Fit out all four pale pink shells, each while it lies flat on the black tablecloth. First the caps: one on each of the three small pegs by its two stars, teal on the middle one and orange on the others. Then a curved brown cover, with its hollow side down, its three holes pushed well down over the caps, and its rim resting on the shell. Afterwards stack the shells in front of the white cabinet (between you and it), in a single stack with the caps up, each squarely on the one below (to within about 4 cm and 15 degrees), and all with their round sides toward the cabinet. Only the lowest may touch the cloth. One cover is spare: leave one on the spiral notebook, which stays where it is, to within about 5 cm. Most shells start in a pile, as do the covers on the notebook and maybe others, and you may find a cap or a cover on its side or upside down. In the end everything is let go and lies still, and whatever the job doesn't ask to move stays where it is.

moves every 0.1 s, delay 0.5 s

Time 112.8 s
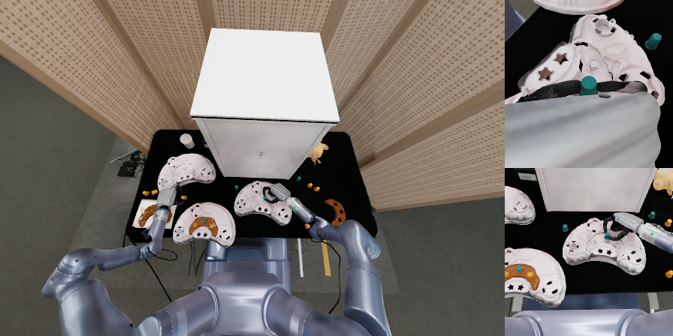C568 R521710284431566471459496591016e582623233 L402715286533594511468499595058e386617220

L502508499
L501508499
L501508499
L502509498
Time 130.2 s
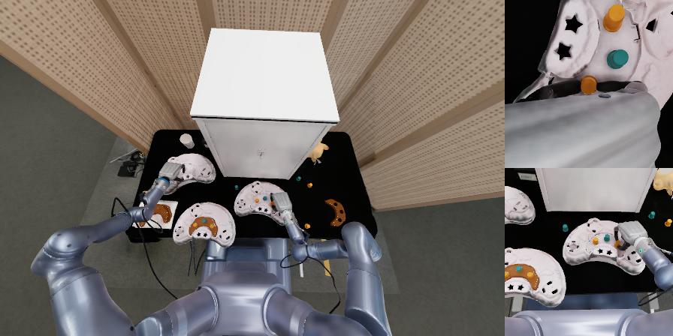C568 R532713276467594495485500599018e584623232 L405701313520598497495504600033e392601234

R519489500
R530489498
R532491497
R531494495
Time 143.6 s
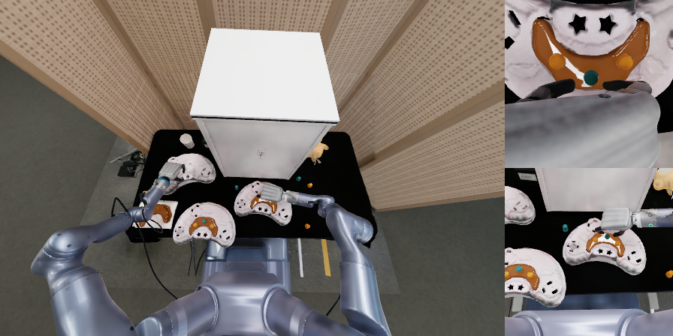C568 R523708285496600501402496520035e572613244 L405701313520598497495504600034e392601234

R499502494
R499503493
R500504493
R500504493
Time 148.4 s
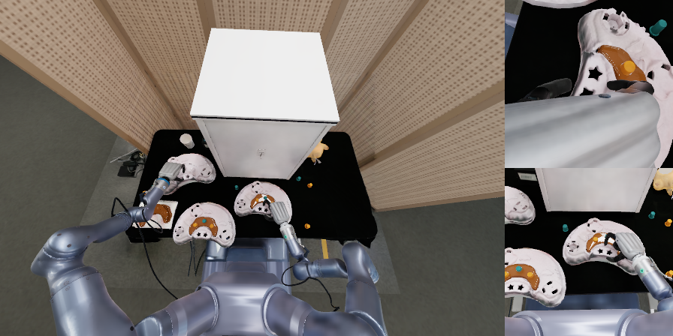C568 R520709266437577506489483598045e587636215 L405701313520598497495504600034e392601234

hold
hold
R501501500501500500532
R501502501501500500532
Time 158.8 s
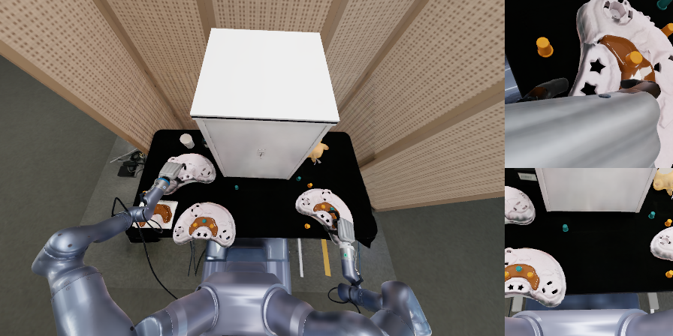C568 R603712253450578539543483589067e603626191 L406701313520598497495504600071e392601234

L500508500
R501501499 L501508499
L501504499
L500502499
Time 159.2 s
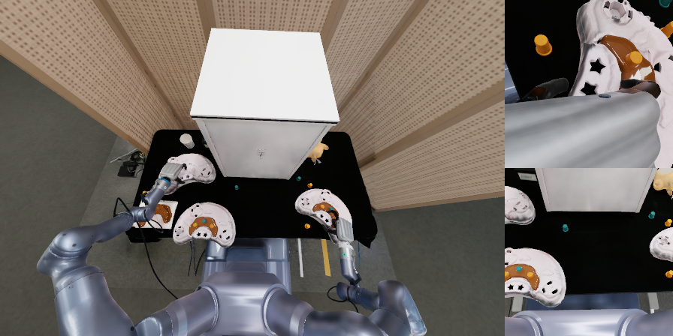C568 R603713253450578539543483589067e602628191 L406703313520598497495504600074e392603234

hold
hold
hold
hold
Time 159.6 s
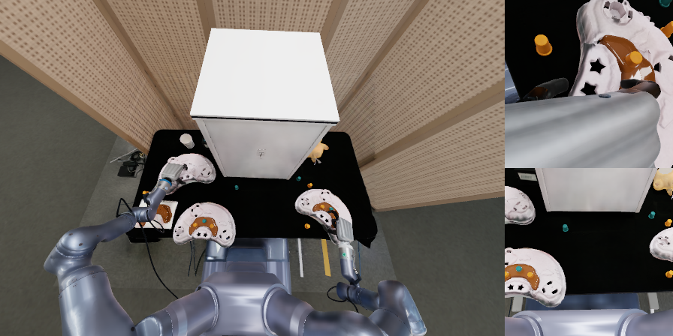C568 R603713253450578539543483589067e602628191 L406706313520598497495504600074e393606234

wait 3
R500500500500501500514 L500500500500500500460
R500500500500501500512 L500500500500500500460
R500500500500500500508 L500500500500500500460
L500499500500500500460
L500499500500500500460
hold
R500490500 L500488500
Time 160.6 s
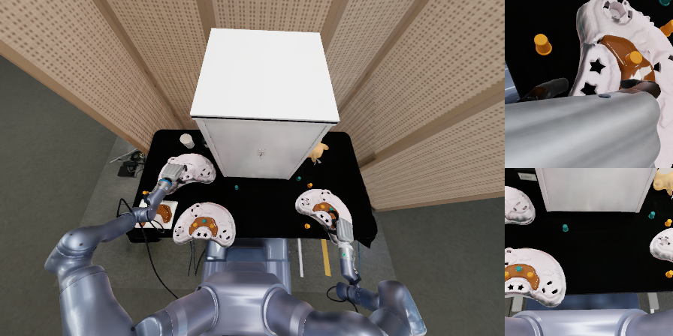C568 R603713253451578539544483588068e602628191 L406706313520598497495504600061e393606233

R500479500 L500477500
R499481501 L498472499
R497489500500499498500 L498474495501501500490
R492494498498499497500 L500479482500504500490
R489493498498499496500 L501483472500506500490
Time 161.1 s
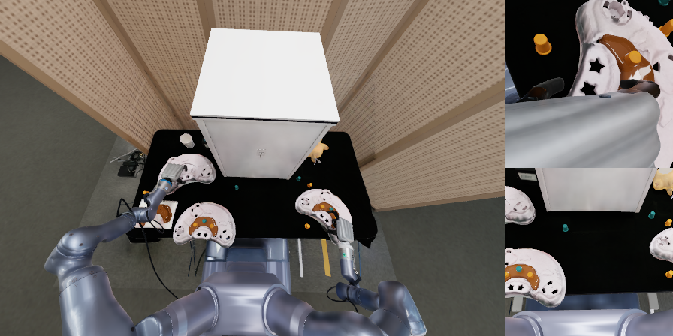C568 R603713253451578539544484588071e603627191 L406706312520598496495505600061e392605233

R489494498499499497500 L500489472500505499490
R489496497498499498500 L506493474500505500490
R487498496497499497500 L513496472499507500490
R485498496496499497500 L517498469499507499490
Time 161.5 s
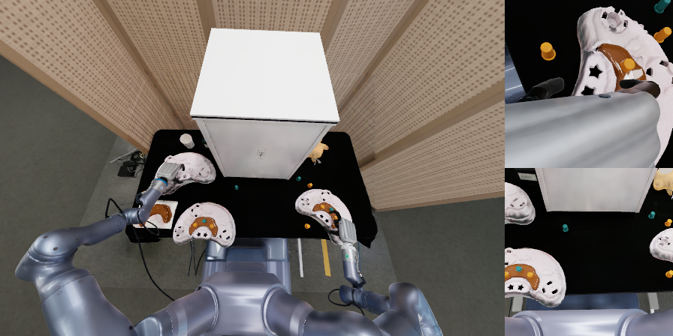C568 R602707252452579538543484589071e606622191 L406696310520598496497505600061e389596232

R491498498 L508498482500504500490
R491499499498499499500 L513499484500503500490
R487502496496499497500 L520498481500505500490
R482503496495499497500 L526501475498506499490
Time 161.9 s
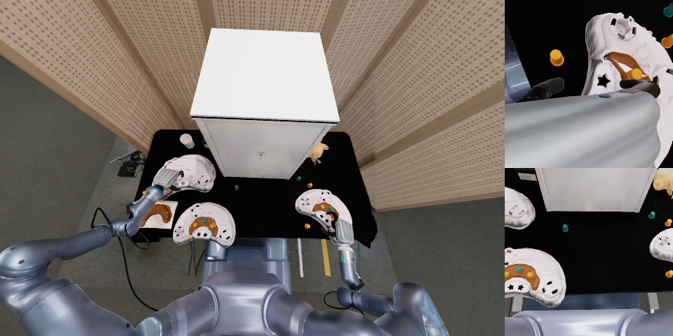C568 R598706250456583534540485590071e607619192 L409693298521598493505506600061e385590227

R489502498497500499500 L514500486499503500490
R490503499498500500500 L517500489500503499490
R490505498496500498500 L525500487500504500490
R486506498496500498500 L534502481499505499490
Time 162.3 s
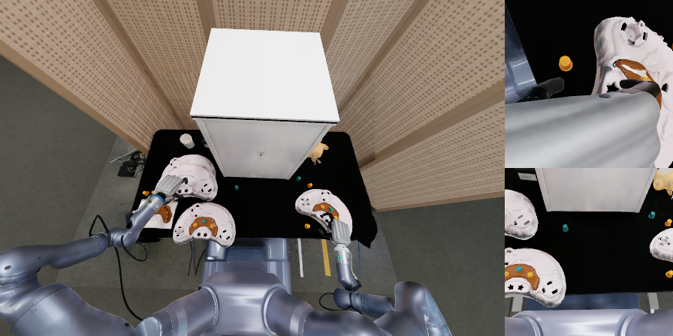C568 R593706249458586529539488591071e607618193 L415692289520597490513507599061e383588224

R491503500 L521500489499503499490
R492503500498500500500 L521500492500503499490
R492505500497500498500 L527501490500504500490
R489507500496500498500 L537502485499505499490
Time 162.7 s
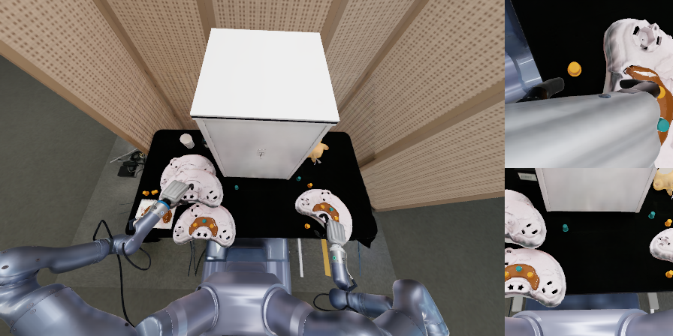C568 R589707247461589524538492592071e607619194 L423693282519597488519508598061e383588224

R493504500 L522501492
R495503501 L523501494500502499490
R495504500498500499500 L529502493500503500490
R494505500497500498500 L539502489499504499490
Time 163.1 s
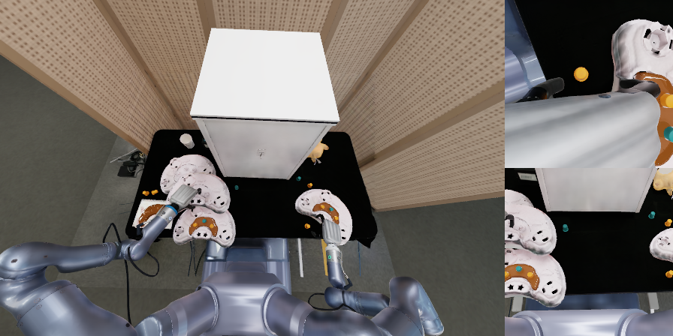C568 R585709246464591520537495593071e606621195 L433693276519597486525509596061e385590227

R495503501 L523500495
R496502501 L524500496500502499490
R498502501 L530502496
R499503501499500499500 L540501492500503498490
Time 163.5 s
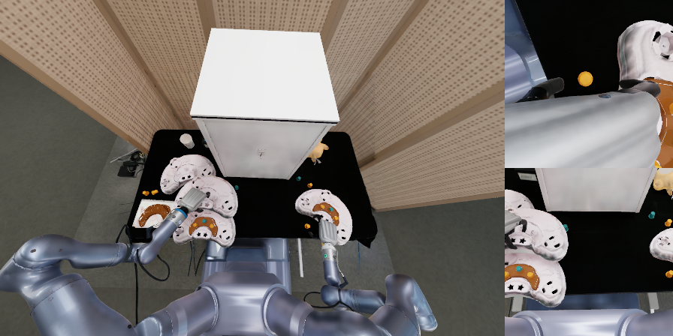C568 R583711246465592516537497593071e605622196 L444694272518597485530510595061e388594230

R499502501 L524500496
R498501502 L524501497500502500490
R498502502 L530502498501503501490
R498503501 L540502495500504499490
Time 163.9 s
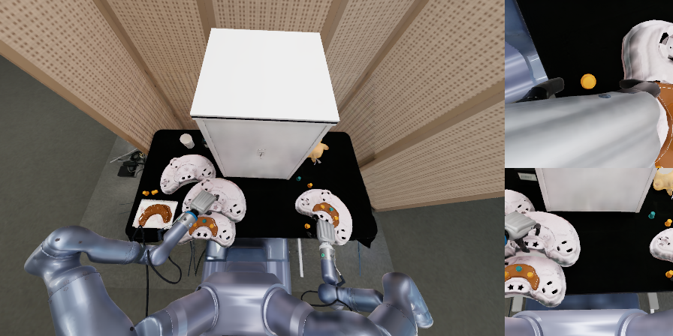C568 R581712245466593515537499593071e604623197 L455695269517597484533510594061e393599235

R498502501 L524501498
R498502501 L524502499
R499502501499500499500 L530503500501501500490
R498502501 L539503497501503499490
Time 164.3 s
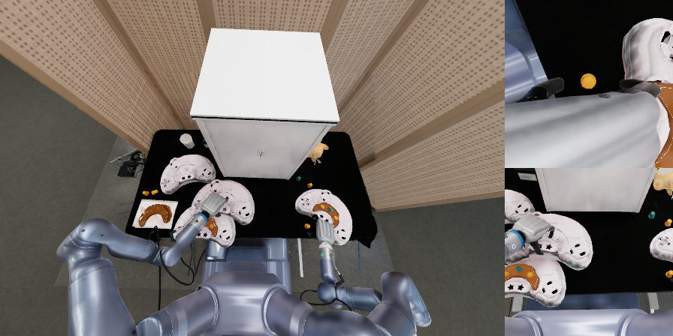C568 R581713246467593514537499593071e604624197 L466696267516597483536510593061e400605240

R498501501 L523502499
R498501501 L523502500
L530504502501501500490
R499501501 L539504499501503499490
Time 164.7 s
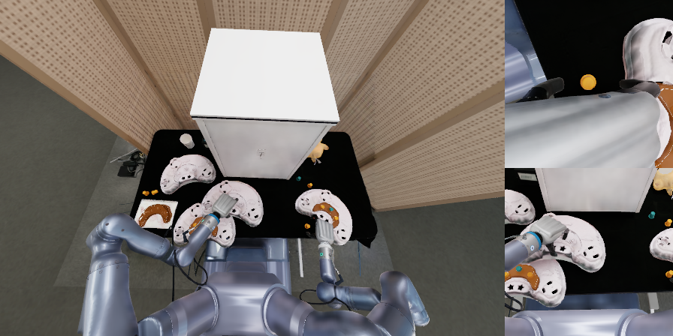C568 R581714246468594513537500593071e603625197 L478698266516597483539510592061e409611243

L524502499
L524503500
R499501501 L530506503502501500490
L537506501
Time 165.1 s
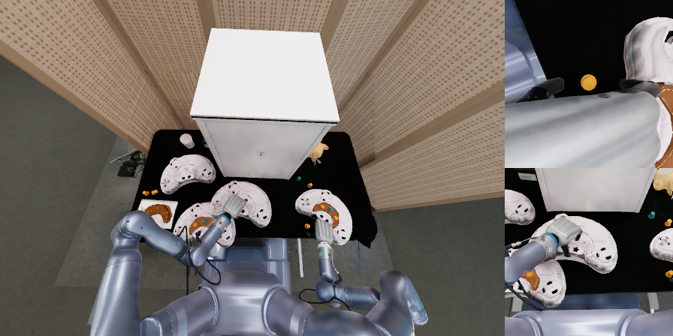C568 R581714246468594513537500593072e603625198 L489699266516597483540509591061e418615245

L524504499
R499501500 L520506501
L520509504501501500490
L521508502
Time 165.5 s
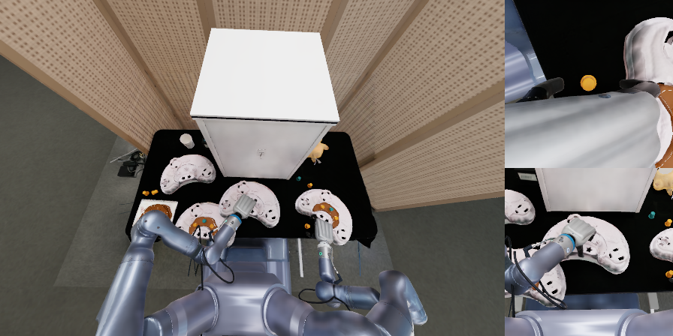C568 R581714246468594513537500593072e603625198 L501701266516597484542508590061e428619246

L517506501
L514504501e517499499
L511503501501501500490e516497500
L506505501
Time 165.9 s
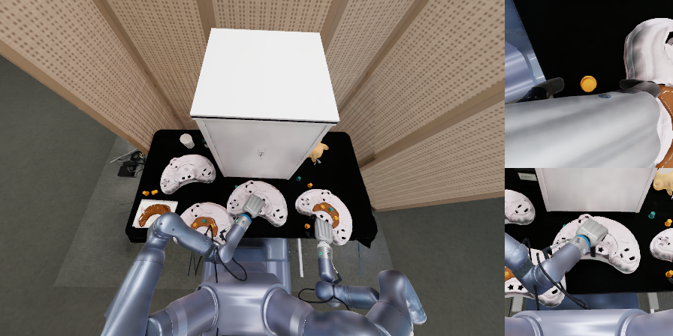C568 R580715246468594513537500593072e603625198 L511704267516598485543507590061e437622245

L503507501
L503506501
L503506502
L503506502
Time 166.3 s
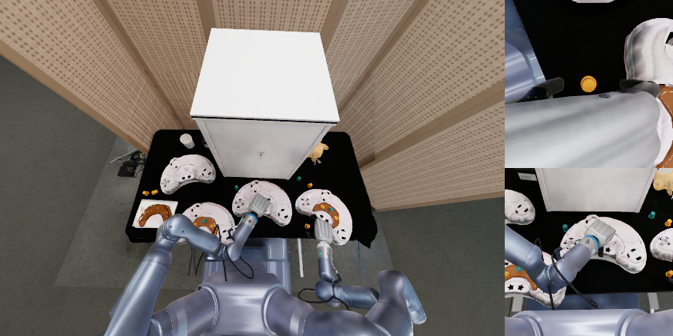C568 R580715246468594513537500593072e603625198 L517706268517598485543506590061e443624244

L502504501e509497500
L501502499e508495501
hold
L500499503
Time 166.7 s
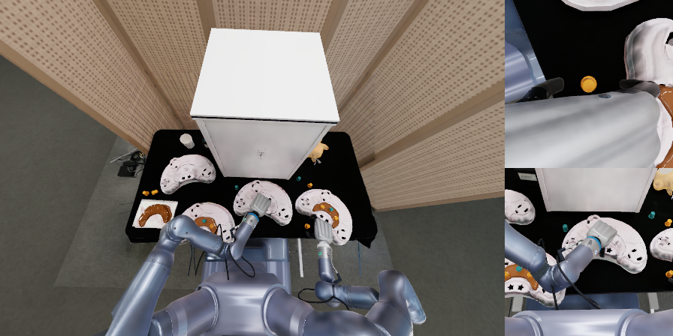C568 R580715246468594513537500593072e603625198 L518709269516598486544506590061e445624244

L500499502
hold
hold
hold
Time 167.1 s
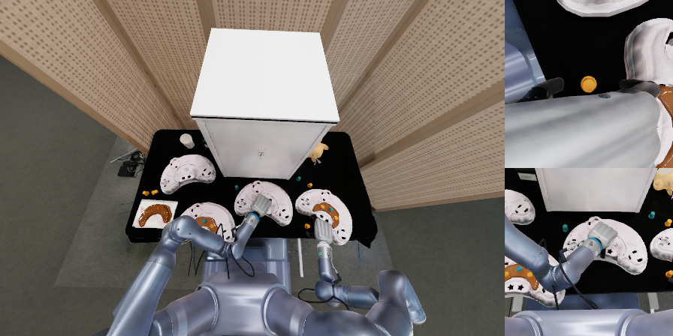C568 R580715246468594513537500593072e603625198 L519710269516598485544506590061e447624243

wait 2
R501501500499500499464 L500502500500499500490
R501503499499500499464 L500505500499498501490
R499503500500500500488 L501508499
R499503500 L501508499
R499505500 L501506498
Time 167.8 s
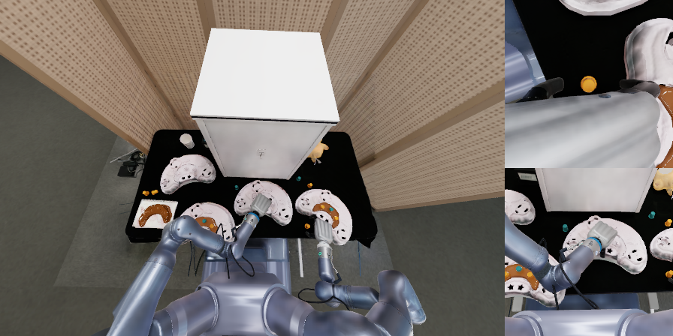C568 R580715246468594513537500593072e603626198 L519710269516598486544506590061e447624243

R500507499 L500503499e506497500
R500508499 L500502499e507495501
R500508499
R499508499
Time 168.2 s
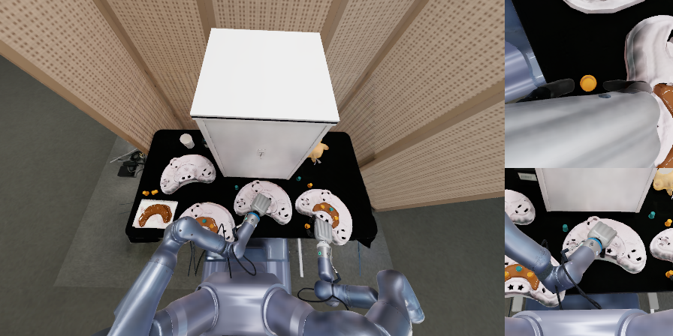C568 R580716246469594513537500593036e602626198 L519712270516598486542506590061e449624243

R500508499
R500505499
R500502499
Le505497501
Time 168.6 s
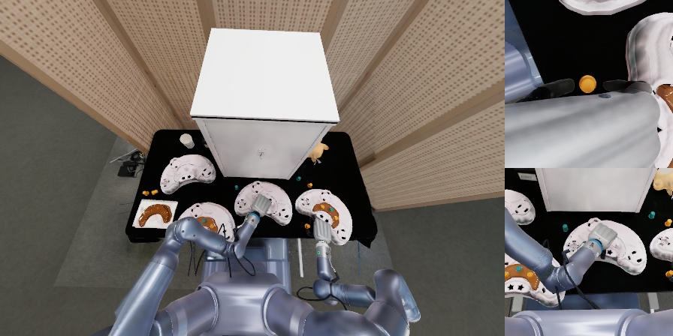C568 R580718246469594513537500593036e601628198 L519713269516598485543507590061e450624243

Le505497501
hold
hold
hold
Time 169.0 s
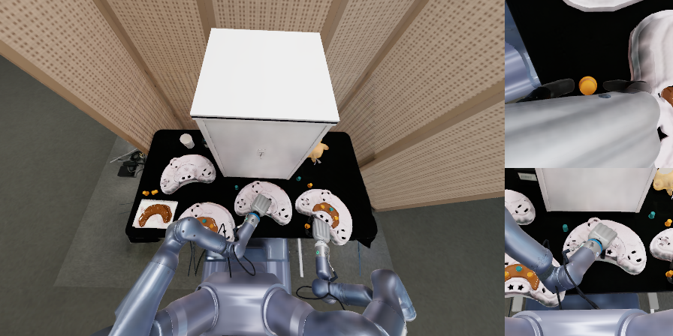C568 R580720246469594513537500593036e600629197 L519713269516598486543507590061e450623243

hold
R500500499500500500464 L500499500500500500523
R500500499500500500464 L500499500500500500523
R500500500500499500488 L500500499500500499516
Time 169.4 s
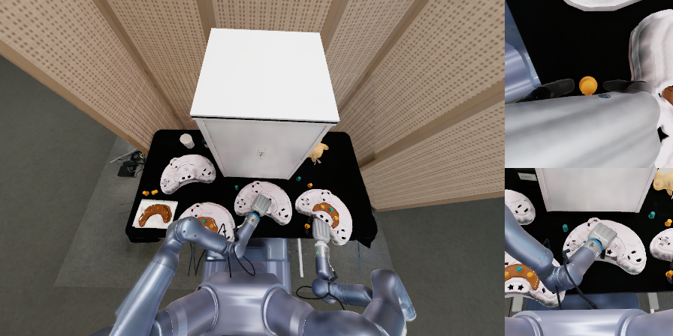C568 R580721246469594512537500593036e600629197 L519713269516598485542507590061e451623243

R500500500500499500488 L501501498500500499505
R500499500500500500488 L500501498
hold
R500494501 L500489499
R500490502500499500490 L500479499
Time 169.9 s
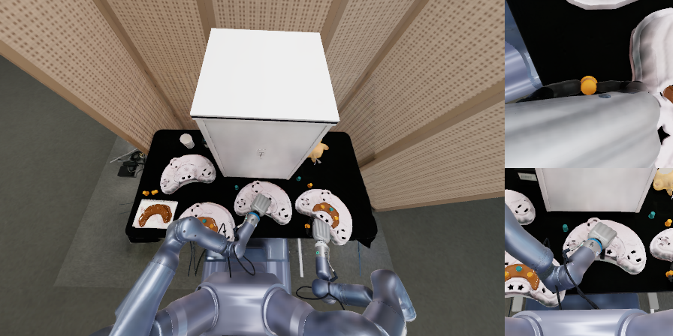C568 R580721246469594512537500593017e600629197 L519713270516598486542506590071e451623243

R490484509501495500490 L499480504
R480480514501491500490 L496488505e501487506
R484487511501493500490 L497495502e504491503
R483490511501494500490 L486493507500498500500
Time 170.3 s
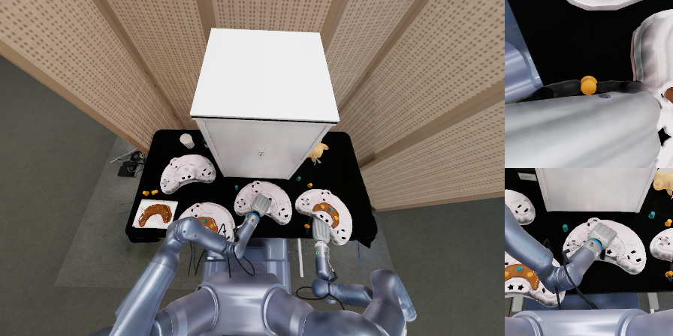C568 R580720245469594512537501593017e601629198 L519712269516598486543506590072e451622243

R476489514500493500490 L475490512498495500500
R477489515500494501490 L474491515499495500500
R480491514500495501490 L474493513499495499500
R479493514500494500490 L470495512499496499500
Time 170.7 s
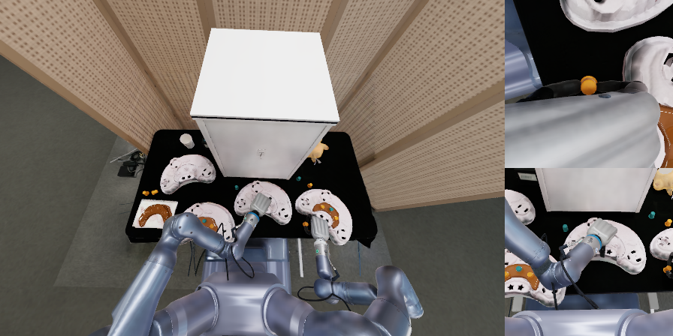C568 R576714249468594510530500595017e602625201 L518706270517598486542506590072e450617246

R476492515500494500490 L465495516500495499500
R484495509500496500490 L478497510500497500500
R483496509500496501490 L478497509499497500500
R480496511500495501490 L473497510499497499500
